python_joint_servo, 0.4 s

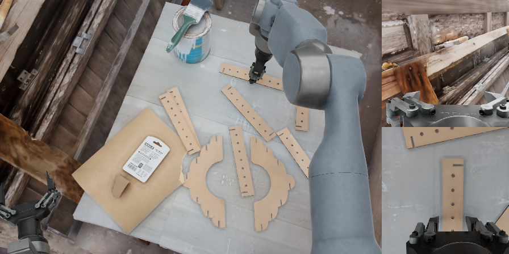R joints 35 63 -145 42 -80 15 49, 591 -456 12, 6 6 -100, -71 71 0, 45. L joints 75 -79 -31 -114 -8 24 6, 540 206 140, 95 -15 -28, -17 -99 -3, 103. Camera 91 -7 1215, 34 -17 -93, -44 -90 0
right.servo_j([0.611, 1.097, -2.522, 0.735, -1.404, 0.262, 0.855])
right.gripper.move(0.045)
left.servo_j([1.304, -1.378, -0.541, -1.995, -0.140, 0.415, 0.107])
left.gripper.move(0.103)

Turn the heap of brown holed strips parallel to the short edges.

right.servo_j([0.718, 1.065, -2.534, 0.852, -1.378, 0.318, 0.807])
right.gripper.move(0.046)
